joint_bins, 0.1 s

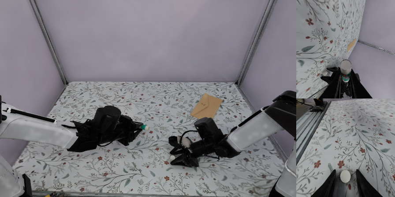R joints 40 101 29 25 -39 -31, 191 -94 19, 0 82 -57, 100 -3 -4, 44. L joints -55 93 42 23 -6 -110, 268 44 120, 59 -66 -46, 50 -15 86, 18. Camera -175 -7 646, 76 2 -65, 2 -100 -2

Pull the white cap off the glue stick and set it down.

124 118 127 117 125 124 128 128 128 128 128 128 127 0
